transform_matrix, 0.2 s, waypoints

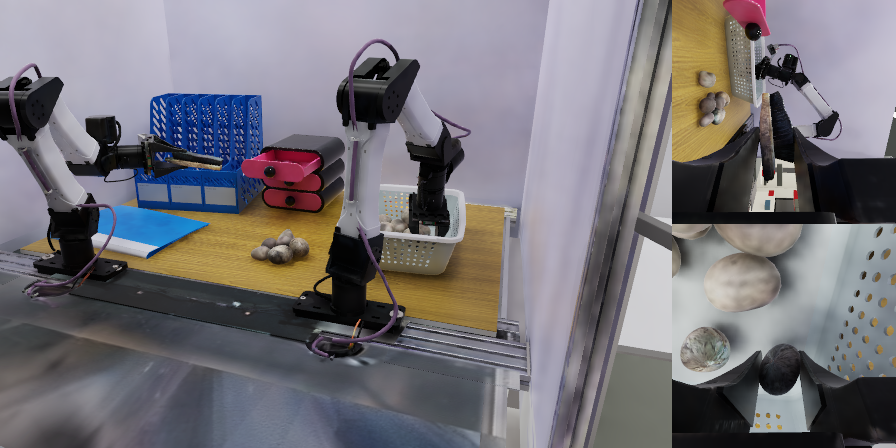R 303 -400 35, 33 7 -94, 20 -98 0, 37. L 246 190 204, 57 -82 -2, 2 -1 100, 33. Camera -763 -522 493, 89 28 -36, 31 -95 0
right matrix: 0.924 0.202 0.326 0.303 0.190 -0.979 0.066 -0.400 0.333 0.001 -0.943 0.035; gripper: 0.037
left matrix: 0.819 0.024 0.573 0.246 0.573 -0.013 -0.819 0.190 -0.012 1.000 -0.025 0.204; gripper: 0.033

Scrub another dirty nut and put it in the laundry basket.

right matrix: 0.925 0.207 0.319 0.302 0.194 -0.978 0.072 -0.399 0.328 -0.005 -0.945 0.034; gripper: 0.050
left matrix: 0.820 0.023 0.572 0.246 0.573 -0.007 -0.820 0.190 -0.015 1.000 -0.019 0.205; gripper: 0.000
